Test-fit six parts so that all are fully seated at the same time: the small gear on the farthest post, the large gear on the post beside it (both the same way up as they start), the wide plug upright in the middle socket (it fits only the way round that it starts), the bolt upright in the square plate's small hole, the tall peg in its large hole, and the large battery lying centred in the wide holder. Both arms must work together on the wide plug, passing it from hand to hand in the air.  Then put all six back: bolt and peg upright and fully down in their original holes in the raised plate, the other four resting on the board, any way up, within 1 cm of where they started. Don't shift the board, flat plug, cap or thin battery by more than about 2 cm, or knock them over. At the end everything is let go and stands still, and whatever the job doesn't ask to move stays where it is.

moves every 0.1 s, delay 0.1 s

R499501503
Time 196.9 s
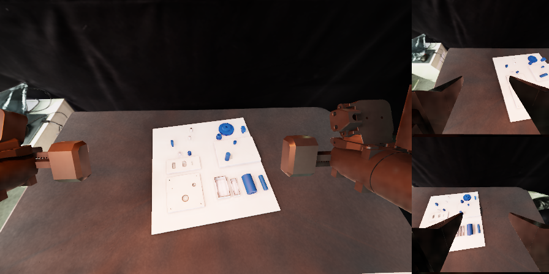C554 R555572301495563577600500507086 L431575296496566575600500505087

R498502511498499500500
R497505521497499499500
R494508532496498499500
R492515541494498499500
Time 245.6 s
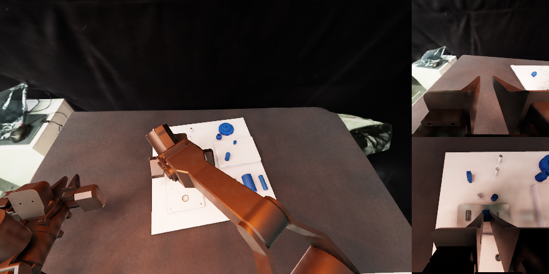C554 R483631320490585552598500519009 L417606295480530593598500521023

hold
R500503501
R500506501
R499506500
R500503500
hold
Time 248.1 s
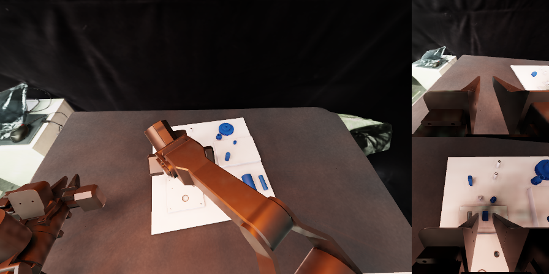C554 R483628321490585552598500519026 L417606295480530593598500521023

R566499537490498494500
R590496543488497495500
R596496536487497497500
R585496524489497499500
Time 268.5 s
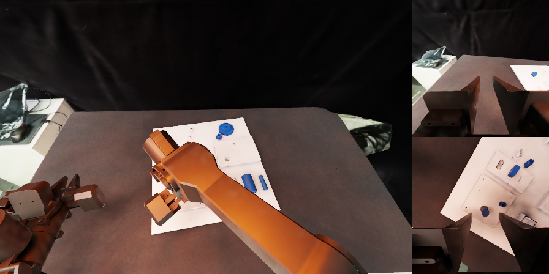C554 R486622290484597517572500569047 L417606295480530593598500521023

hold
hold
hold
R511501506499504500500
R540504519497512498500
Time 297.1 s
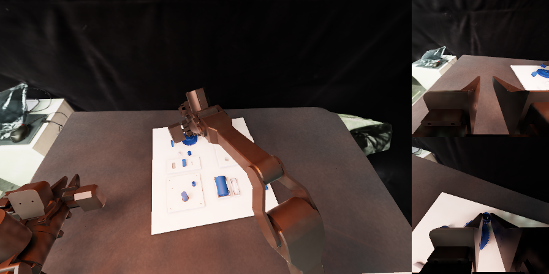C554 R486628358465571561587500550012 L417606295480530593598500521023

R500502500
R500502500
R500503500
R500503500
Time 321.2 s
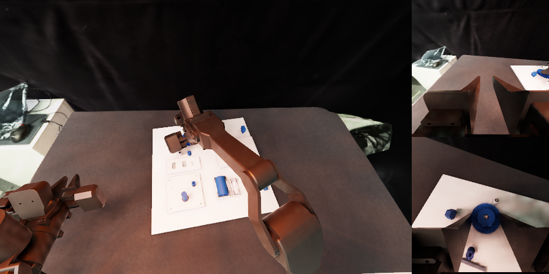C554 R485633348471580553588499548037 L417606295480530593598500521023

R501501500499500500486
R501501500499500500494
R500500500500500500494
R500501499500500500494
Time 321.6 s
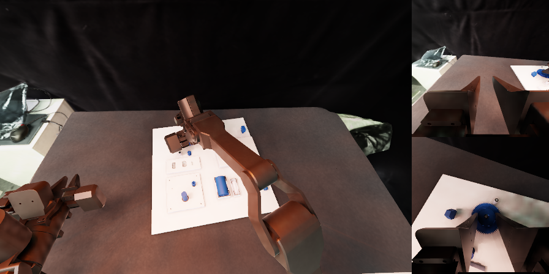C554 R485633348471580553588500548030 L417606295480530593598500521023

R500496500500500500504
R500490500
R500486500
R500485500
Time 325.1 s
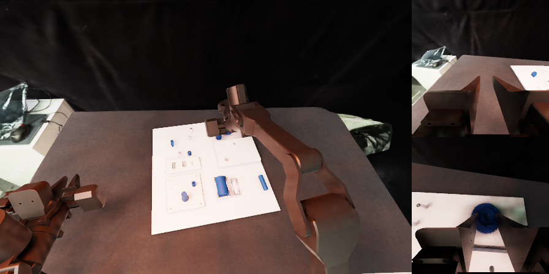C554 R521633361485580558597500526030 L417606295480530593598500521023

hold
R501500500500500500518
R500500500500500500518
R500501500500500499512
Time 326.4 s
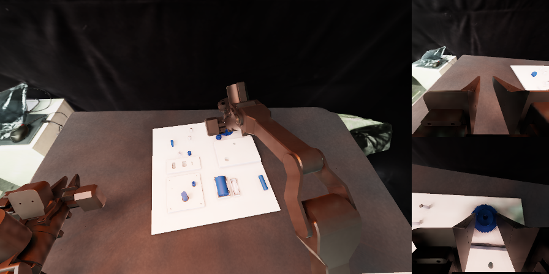C554 R521630361485580558597500525027 L417606295480530593598500521023

R500497500500500500506
hold
hold
hold
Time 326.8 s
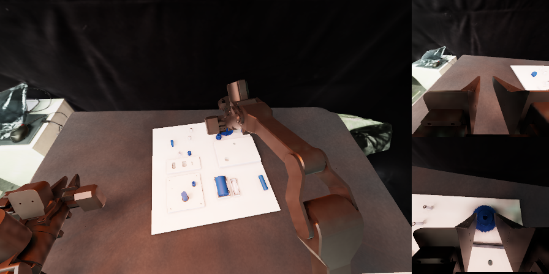C554 R521629361485580558597500525032 L417606295480530593598500521023

hold
R492499492498498499500
R469496469494493498500
R444494436489486496500
R431492406485480494500
R436491386483478491500
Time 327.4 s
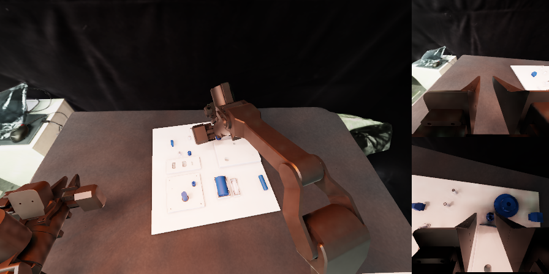C554 R503626339480587545591500541032 L417606295480530593598500521023

R449491378483477490500
R468491385484479490500
R486493408488483491500
R496496442493489493500
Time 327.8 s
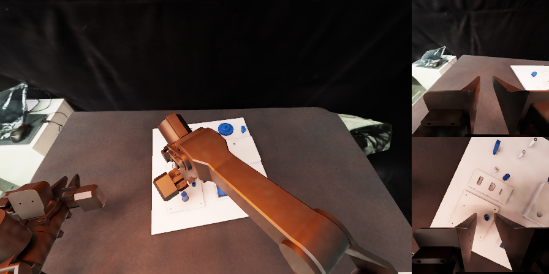C554 R487621294483597519575500566032 L417606295480530593598500521023

R499499476497495497500
R500500495
hold
hold
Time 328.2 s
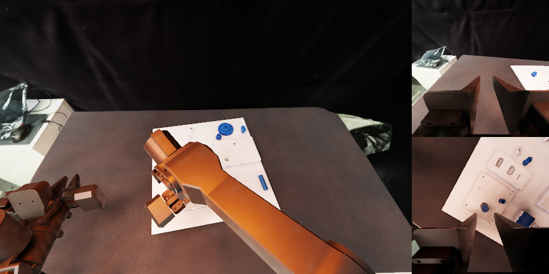C554 R487621288485597516573500569032 L417606295480530593598500521023

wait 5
R499505501
R499510502
R498514501
R498514502
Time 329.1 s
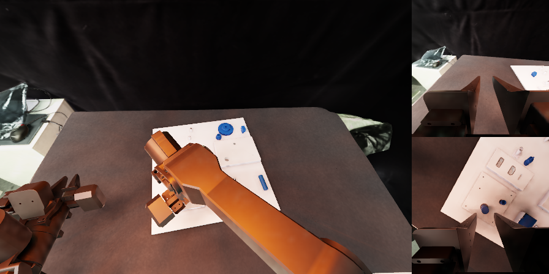C554 R487624289484597516572500569032 L417606295480530593598500521023

R498514502
R498514502
R499512502
R499511501
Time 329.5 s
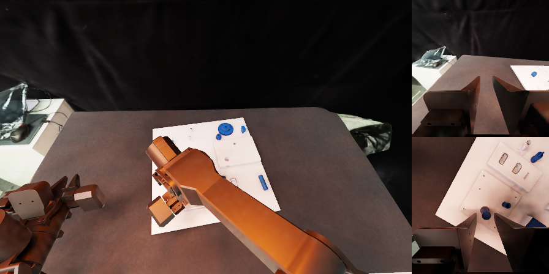C554 R486629290484597516572500569032 L417606295480530593598500521023

R499506500
R501503500
R500500500500500500476
R501501500500500500476
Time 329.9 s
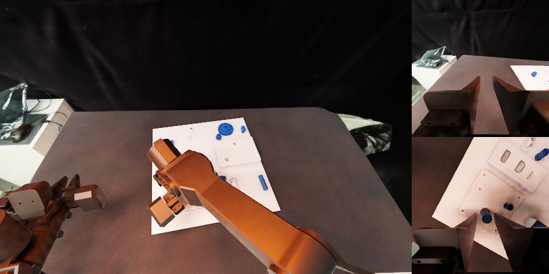C554 R486630290484597516572500569020 L417606295480530593598500521023

R500500500500501500488
R500501499
hold
hold
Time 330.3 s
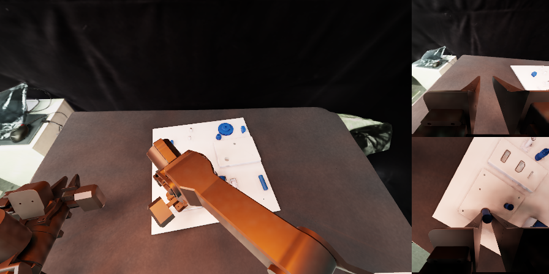C554 R486630290484597516573500569012 L417606295480530593598500521023

R501496500500500500504
R500490500
R500488500
R500487500
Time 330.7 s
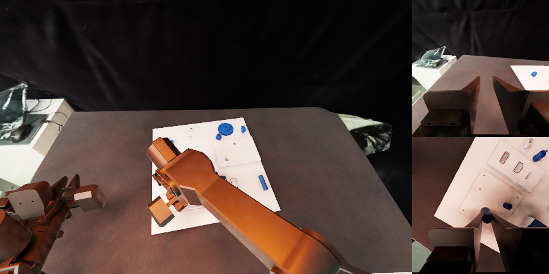C554 R486627290484597516573500569012 L417606295480530593598500521023

R501488500
R500487500
R500488500
R500487500
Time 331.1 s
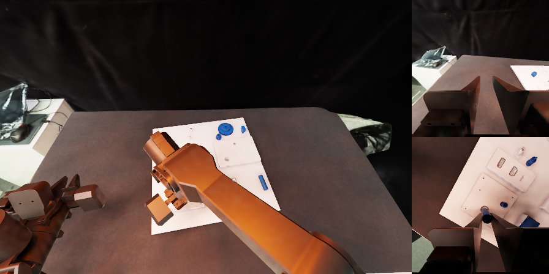C554 R486623290484597516573500569012 L417606295480530593598500521023

R500488500
R500488500
R500492500
R500497500
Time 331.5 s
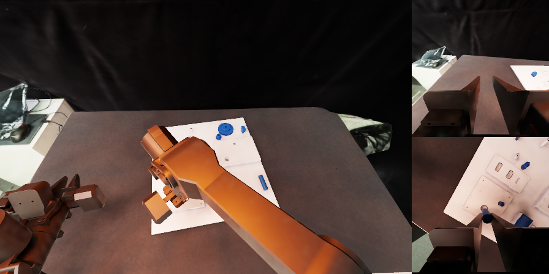C554 R486619290484597516573500569012 L417606295480530593598500521023

hold
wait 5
R506501508500503500500
R523504529498509498500
R545507552496517497500
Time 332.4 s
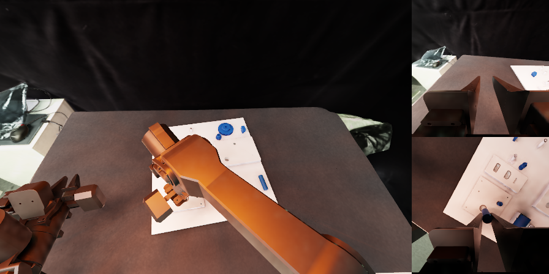C554 R489619294486598516576500565012 L417606295480530593598500521023

R564510563495523496500
R573512560495524497500
R568512548495521498500
R548508529496514499500
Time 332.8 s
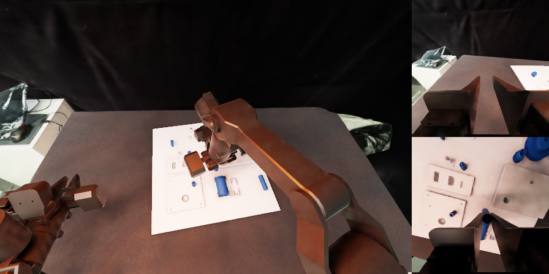C554 R517624317495599512592500538012 L417606295480530593598500521023

R519503512498506499500
R503501503
hold
hold
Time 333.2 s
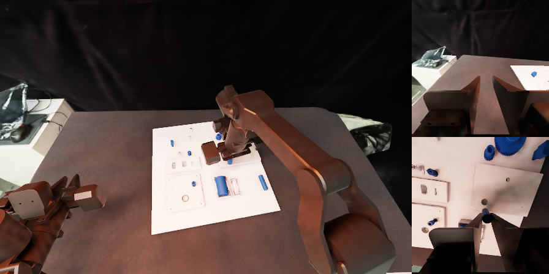C554 R522625320496599510594500534012 L417606295480530593598500521023

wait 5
R499500502
R497501504
R497502505
R498501505501500500500
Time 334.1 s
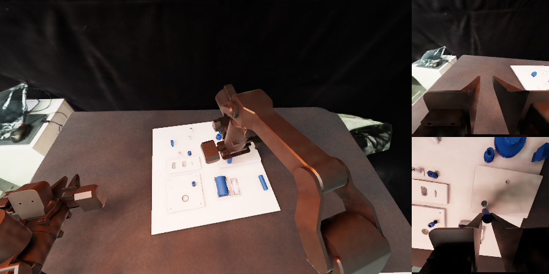C554 R521625321496599510594500534012 L417606295480530593598500521023

R499501503
R499502502
R499502503
R499501504
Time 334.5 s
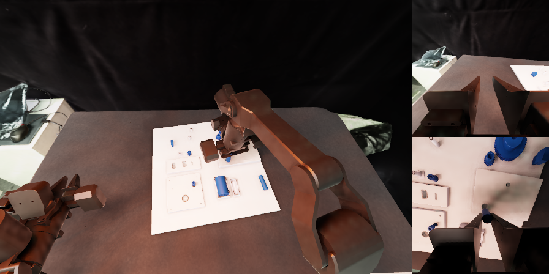C554 R520626323496599511594500534012 L417606295480530593598500521023

R499501504
R498501503
R499502502
R500502501
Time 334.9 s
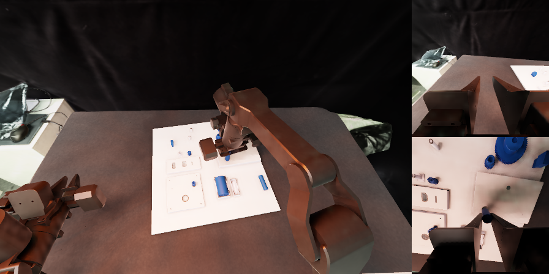C554 R520626324496599511594500534012 L417606295480530593598500521023

R501503500
R501503499
R500502500
R499501501
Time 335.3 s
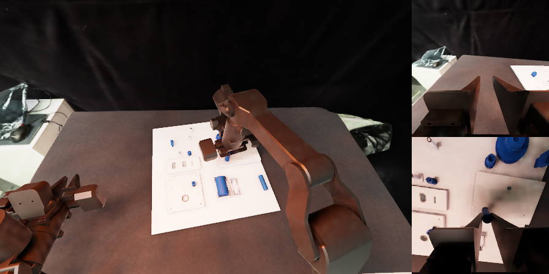C554 R520627324496599511594500534012 L417606295480530593598500521023

R499502501501500501500
hold
R500503500503500501500
R501502500504500501500
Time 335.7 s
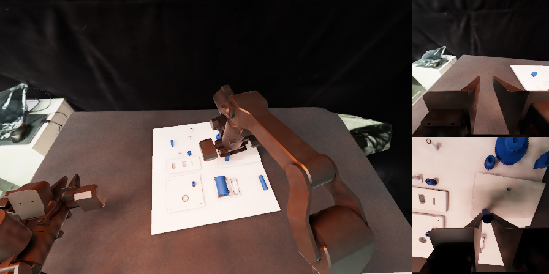C554 R520627324495599513594500533012 L417606295480530593598500521023

R501502499
hold
hold
hold
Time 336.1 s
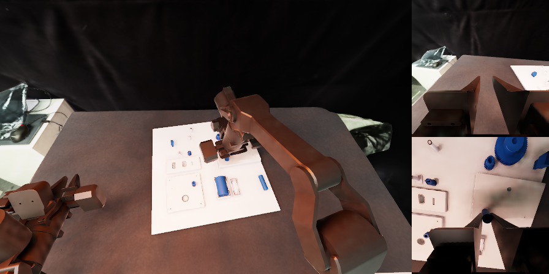C554 R520628324495599516594500533012 L417606295480530593598500521023

R500503500503500502500
R499506499505500503500
R501508499505500502500
R500507499505500502500
R500503499503500502500
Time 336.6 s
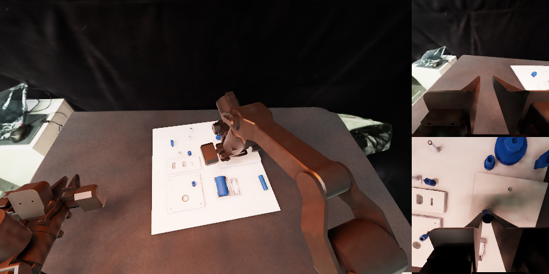C554 R520630324492597522594500533012 L417606295480530593598500521023

R500502499
R500501500500500500518
R500501499500500500518
R500501500500500500512
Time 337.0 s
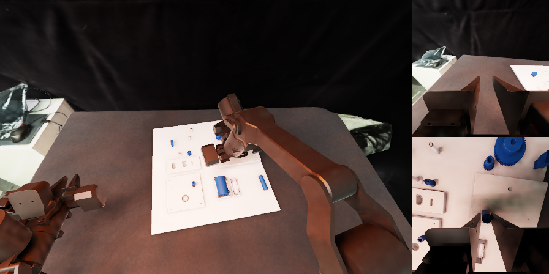C554 R520630324491597524594501533033 L417606295480530593598500521023

hold
hold
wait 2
R500496499
R500492499
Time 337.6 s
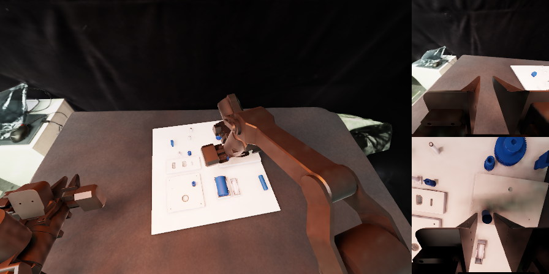C554 R520630324491597523594501533029 L417606295480530593598500521023

R500488500
R500488500
R500488500
R500489500
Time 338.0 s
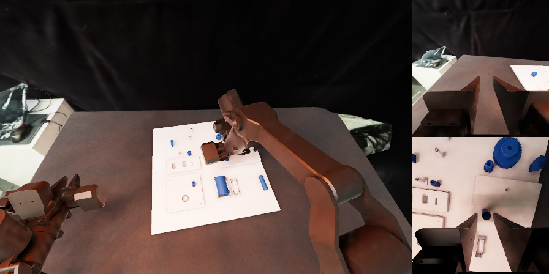C554 R520626324491597523594501533029 L417606295480530593598500521023

R500488500
R500488500
R500493500
R500497500
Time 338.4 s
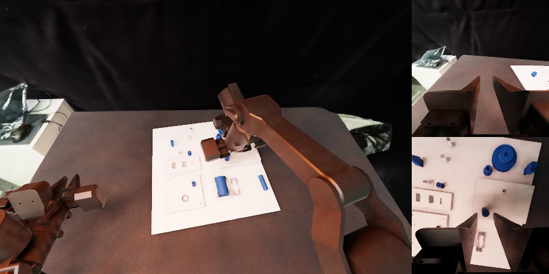C554 R520622324491597523594501533029 L417606295480530593598500521023

hold
hold
R495500498500499500500
R484501490502495501500
R470503479505491502500
